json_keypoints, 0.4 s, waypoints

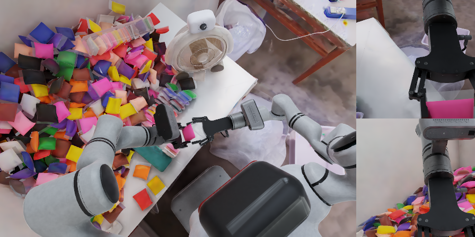R 260 -85 127, 38 93 -3, 93 -38 0, 63. L 275 -57 112, -23 -57 -79, -93 37 1, 49. Camera 180 42 849, 21 -16 -97, -61 -79 0
{"right": {"points": [215.0, -196.3, 131.5, 221.8, -69.5, 127.4, 299.0, -101.1, 127.2]}, "left": {"points": [302.9, 11.1, 206.3, 242.9, -44.3, 111.8, 307.0, -70.0, 111.5]}}

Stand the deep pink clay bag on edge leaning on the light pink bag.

{"right": {"points": [217.0, -197.4, 130.6, 223.5, -70.5, 126.7, 301.3, -102.2, 126.4]}, "left": {"points": [301.7, 10.1, 205.7, 251.0, -49.2, 111.3, 295.9, -67.2, 110.8]}}
